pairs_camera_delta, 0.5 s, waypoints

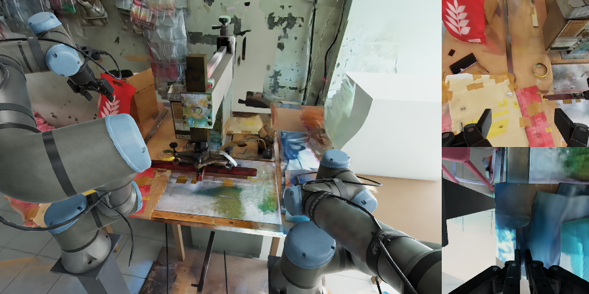R 341 284 855, 0 80 60, 11 -60 79, 9. L -462 -182 894, 9 50 86, 98 8 -15, 88. Camera 740, 0 -83 -55

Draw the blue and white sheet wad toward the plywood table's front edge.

R: position x=+0 y=+4 z=-5 rotation rx=-0.1 ry=+0.0 rz=+0.0 grip=-9
